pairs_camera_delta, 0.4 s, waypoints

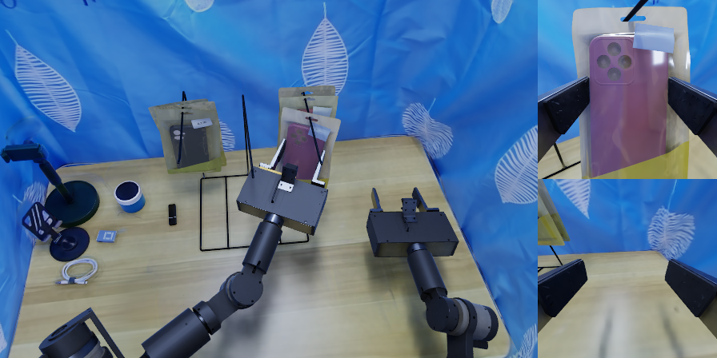R 284 37 912, -2 -63 77, 100 -1 1, 85. L 69 -54 840, 36 -82 45, 93 30 -22, 76. Camera 867, 0 -58 -81

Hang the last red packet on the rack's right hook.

R: grip=+1 | L: position x=-2 y=-14 z=+10 rotation rx=+0.3 ry=+0.1 rz=-0.1 grip=-12
